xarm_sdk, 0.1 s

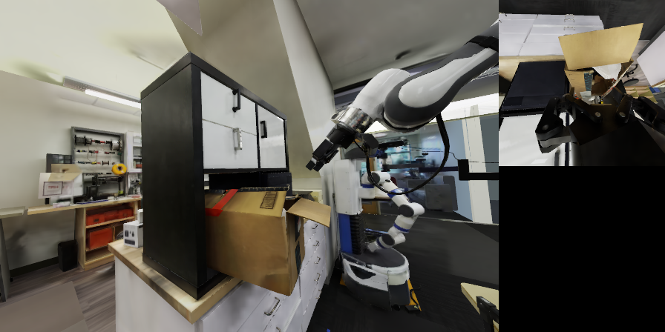R 517 -48 373, 68 3 -73, 2 100 6, 88. Camera 380 524 370, 57 -82 5, -82 -57 -5
arm.set_servo_cartesian([517.4, -47.8, 372.9, 175.2, 43.1, 175.8])
arm.set_gripper_position(850)

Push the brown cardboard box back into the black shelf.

arm.set_servo_cartesian([487.9, -35.9, 359.0, 177.3, 43.7, 181.7])
